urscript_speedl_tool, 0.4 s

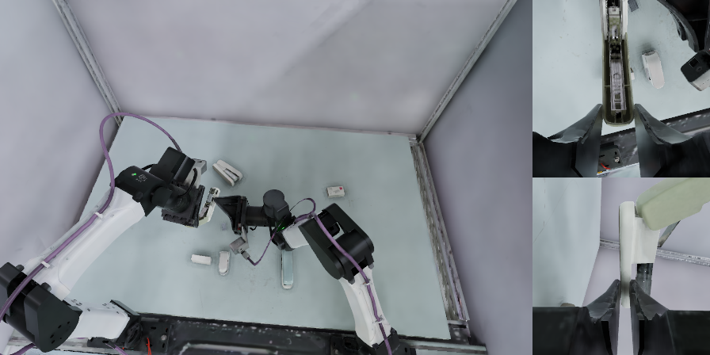R -121 835 448, -99 10 8, -11 -98 -14, 9. L -176 754 353, 20 93 31, 96 -12 -27, 28. Camera 938, 2 84 54, 100 -2 0

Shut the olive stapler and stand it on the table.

speedl(in_tool([-0.001, -0.001, -0.001, 0.00, 0.00, 0.00]), a=5) # right
rq_move(255) # right
speedl(in_tool([0.109, 0.000, 0.032, -0.01, 0.05, 0.00]), a=5) # left
rq_move(185) # left
